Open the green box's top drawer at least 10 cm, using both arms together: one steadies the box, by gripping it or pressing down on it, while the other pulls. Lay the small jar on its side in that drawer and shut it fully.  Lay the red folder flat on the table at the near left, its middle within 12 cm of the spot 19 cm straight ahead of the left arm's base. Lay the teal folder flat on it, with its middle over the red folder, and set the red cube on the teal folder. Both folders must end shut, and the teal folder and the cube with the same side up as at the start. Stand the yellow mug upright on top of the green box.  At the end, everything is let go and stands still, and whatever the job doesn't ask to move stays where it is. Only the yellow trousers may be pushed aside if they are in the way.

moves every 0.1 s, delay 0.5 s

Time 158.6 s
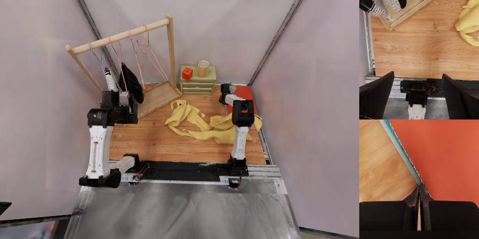C559 R588733436536572559583503444002 L426663352501580560600501497087

R510499497
R510499497
R510499497
R509499498
R506499498
hold
R498499500
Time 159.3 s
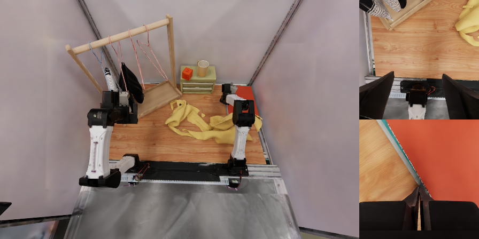C559 R590733436537572558582503443002 L426663352501580560600501497087

R496499500
R496499500
R496499500
R497499500
R497499500
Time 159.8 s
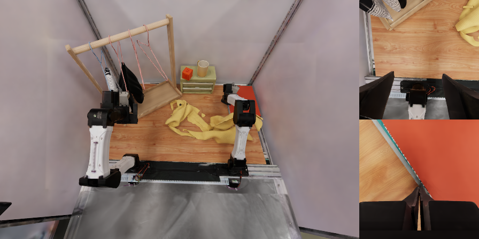C559 R593733435540572557581501441001 L426663352501580560600501497087

R497499500
R497499500
R497499500
R495488498
R493476497
R496467491499497503500
R500458486499495506500
R507450482498489512500
R512447479498485517500
R517451474496482521500
R515458470494479523500
R507463469494477524500
R501463470495475525500
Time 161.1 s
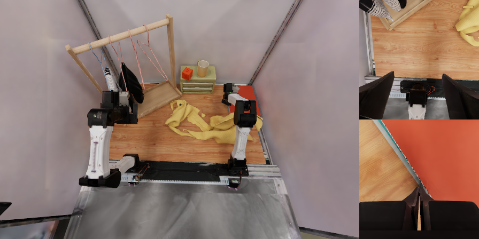C559 R593731430539576552582498443001 L426663352501580560600501497087

R498466467496475524500
R498470465497476524500
R493474475500481519500
R490482474501483518500
R490488474502484517500
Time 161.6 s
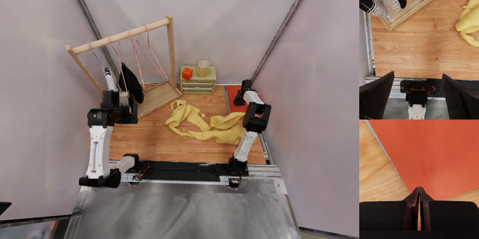C559 R606720418515587546588509454001 L426663352501580560600501497087

R491490476502485516500
R494496470501486517500
R495500467500487517500
R493504468499487517500
R490501478500490514500
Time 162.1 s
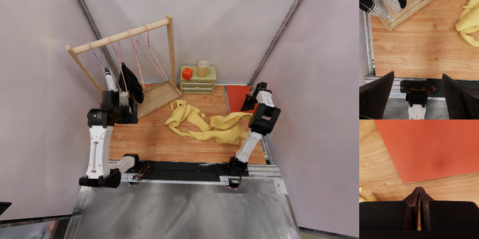C559 R611718404489592537591524467001 L426663352501580560600501497087

R489501483501491513500
R488504486501492513500
R489506485500493514500
R490506487500495514500
R490504489500496513500
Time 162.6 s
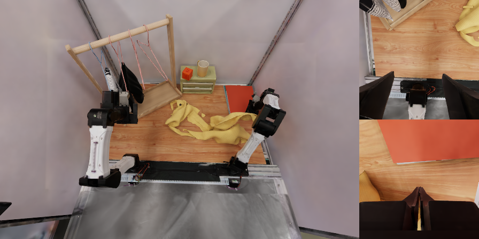C559 R613720392473592530591534477001 L426663352501580560600501497087

R489502492501496512500
R488501493501496511500
R488501494502497511500
R489501494501498511500
R489500496502499511500
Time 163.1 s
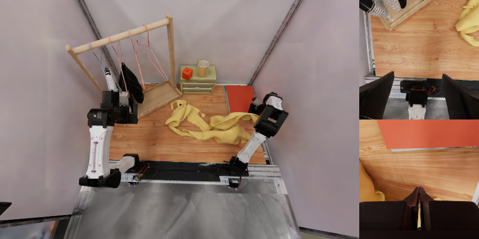C559 R615722386466591525591539483001 L426663352501580560600501497087

R489499498502499511500
R488498501502500510500
R487497502502500509500
R487496504503501509500
R488496504503501509500
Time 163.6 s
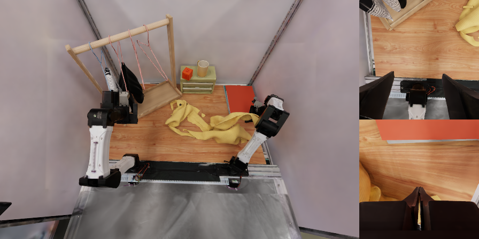C559 R615724382462590522590541486001 L426663352501580560600501497087

R489496504503501508500
R491497503502501507500
R494498502502501505500
R497498502
hold
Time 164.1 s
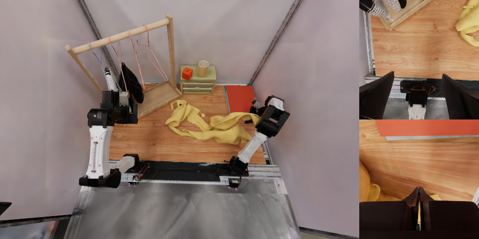C559 R615724381460589522589543487001 L426663352501580560600501497087

hold
hold
hold
R500508495
R499516491
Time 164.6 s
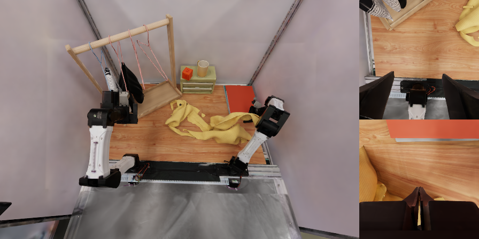C559 R612723382454585524586550488001 L426663352501580560600501497087

R498523487
R501524489502499497500
R503519493504499496500
R504514495505499495500
R502506495506500494500
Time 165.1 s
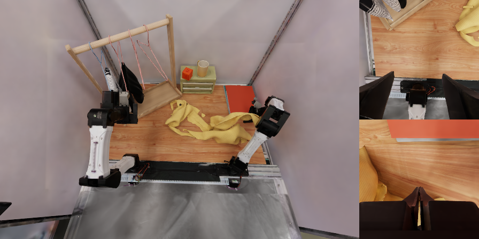C559 R611724381453585524585551487001 L426663352501580560600501497087

R500500493506500494500
R500493493506501494500
R498493491505501494500
R498493489504501494500
R497493487503502495500
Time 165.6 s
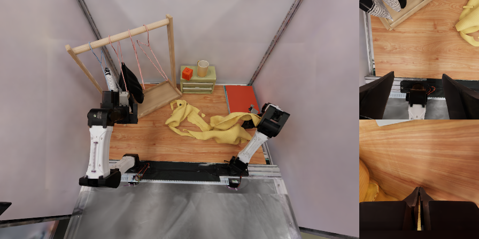C559 R608734374450584520583553484001 L426663352501580560600501497087

R497494488503502495500
R499494491503502495500
R500493493503502495500
R502493497503502495500
R503493498503502495500
